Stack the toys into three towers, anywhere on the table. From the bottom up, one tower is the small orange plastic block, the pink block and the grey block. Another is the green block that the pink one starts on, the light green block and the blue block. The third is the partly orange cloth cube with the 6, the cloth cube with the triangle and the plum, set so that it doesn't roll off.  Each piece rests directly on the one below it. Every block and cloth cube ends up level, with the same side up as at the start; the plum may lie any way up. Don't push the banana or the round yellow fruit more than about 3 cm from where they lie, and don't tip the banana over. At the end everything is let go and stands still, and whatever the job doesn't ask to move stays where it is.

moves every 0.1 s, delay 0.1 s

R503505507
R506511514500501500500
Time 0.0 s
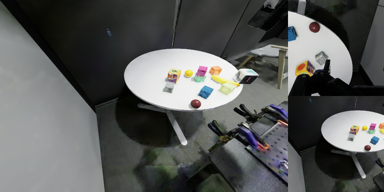C545 R565520308470595509416479449088e667451215

R510518525499505499500
R514524535499507498500
R516527542498510497500
R517529545498512497500
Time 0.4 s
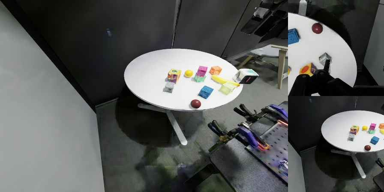C545 R568525313471595509414478454088e665449217

R516529545498513496500
R516529545498515496500
R516529544498515496500
R515527544498516496500
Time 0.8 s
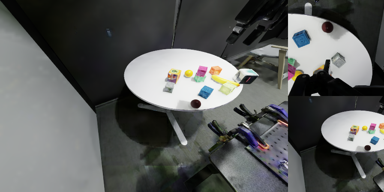C545 R573534324475596509408479466088e658445222

R515527544498516496500
R514526545497516496500
R513525546497516496500
R513525547497516496500
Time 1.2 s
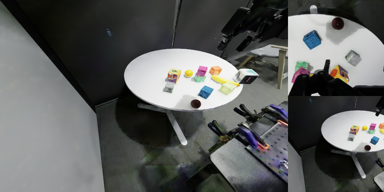C545 R578542334479597509404481481088e651441230

R513526547497516496500
R513526547497516495500
R513527547497515495500
R513527547497515496500
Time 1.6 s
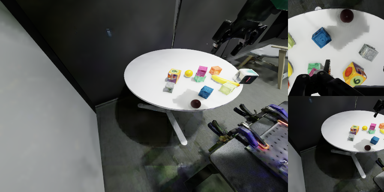C545 R583550345484598509401484496088e644439242

R512527547497515496500
R512528547497516496500
R512528547497516496500
R512528547497516496500
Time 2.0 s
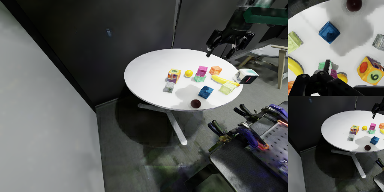C545 R588558355488599507401488512088e639438255

R513528547497516496500
R514528548498516496500
R514528548498515496500
R514529548498515496500
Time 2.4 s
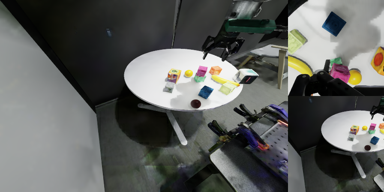C545 R593567367493600504404492529088e636441270

R514529548497516497500
R514529548497516497500
R514528547498515496500
R513526544498513496500
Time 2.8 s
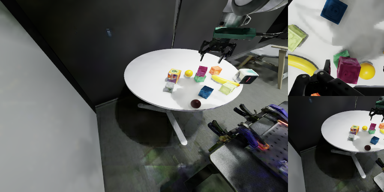C545 R597574377496600502409495541088e634444281

R510521536498511497500
R509517531498508497500
R508513526499506498500
R508509522499505498500
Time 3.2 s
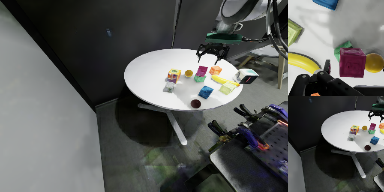C545 R599581386498600501413498550088e632449291

R508507519499504498500
R507505516499503498500
R506503512499502498500
R506503511499502498500
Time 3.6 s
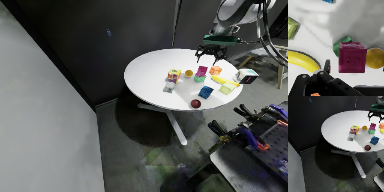C545 R601584390498600501415498552088e631452295

R507503511
R507503511
R507503511
R506502509
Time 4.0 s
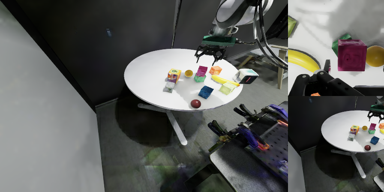C545 R601585392498600501415498553088e631453297

R506501507
R505500505
R505499505
R505498504
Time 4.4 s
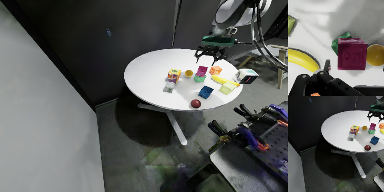C545 R601586392498600500415498553088e631454298

R505498504
R504498504
R502499503
hold
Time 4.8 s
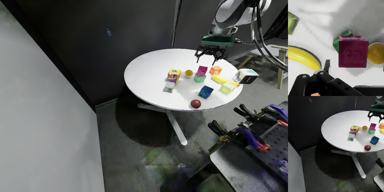C545 R603585393499600500416499553088e631454299

hold
hold
hold
hold
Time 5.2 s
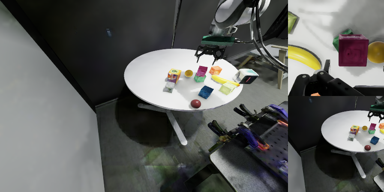C545 R603586394500600500416500554088e631454299

hold
R498509500501500500488
R497518500501500500488
R497518500501500500492
R496521501
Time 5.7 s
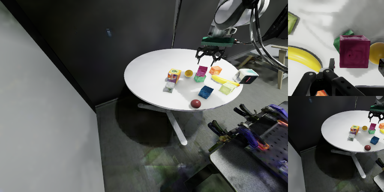C545 R603587393500600499416501554076e631455300

R495521502
R495520503503500501500
R495515503503500501500
R495513503503500501500
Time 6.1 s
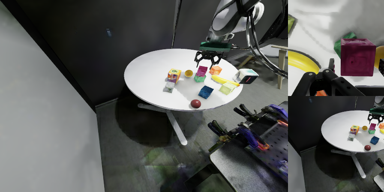C545 R603593393500600498416501554077e630457303

R496511503
R496510503
R496511503
R496509503
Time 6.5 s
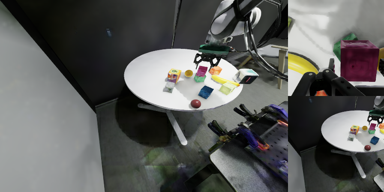C545 R603596393500600499416501554077e630459304

R496507502
R496505502
R497503502502500500495
R497502501502500500495
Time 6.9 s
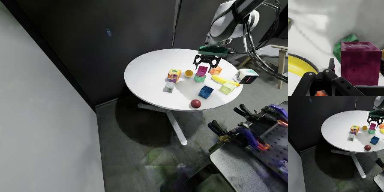C545 R603598393500600498416501554076e630459305

R497502501502500500490
R498502500501500500494
R498501501501500500460
R498501501501500500460
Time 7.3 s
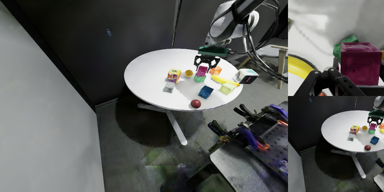C545 R603598393500600498416501554063e630459305

R498501501502500500460
R498501501501500500460
R498501500501500500460
R499501500501500500460
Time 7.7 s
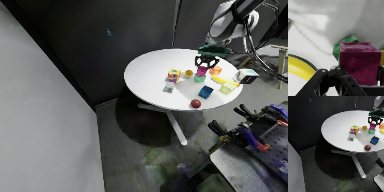C545 R602598393500600498416501554049e630460305

R499501500501500500460
hold
hold
hold
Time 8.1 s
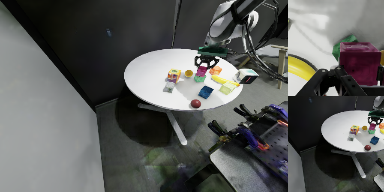C545 R602598393500600499416501554049e629460305

hold
hold
hold
hold
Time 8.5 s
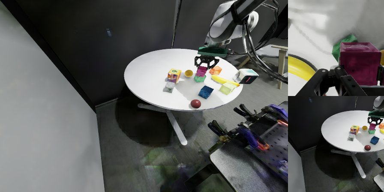C545 R602599393500600499416501554049e629459305

hold
R500492497
R501483495498500500490
R507468497498497500490
R514455500498494500490
R526456505498489500490
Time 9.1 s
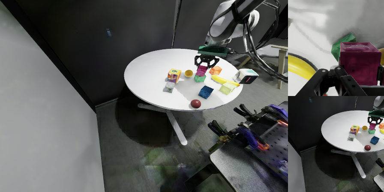C545 R602596393500600500416500554049e630459304

R537461510497485500490
R545475514497482500490
R548488516497481500490
R547496517497480501490
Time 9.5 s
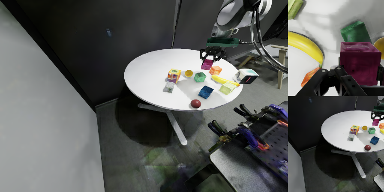C545 R611588397501600501410500543049e633456301

R545501518497480501490
R543504521498480501490
R541505523498480501490
R539505523498481501490
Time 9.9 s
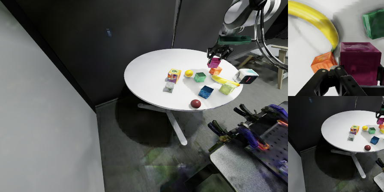C545 R624589402501600502404500526049e637457304

R535505521498482501490
R529503518498485501490
R524502515497487500490
R519500512497489500490
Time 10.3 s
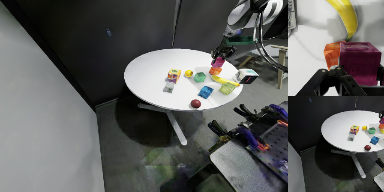C545 R635591407500600502401500512049e641460307

R516498510497491500490
R515497508497492501490
R514497507497493501490
R512496505497494501490
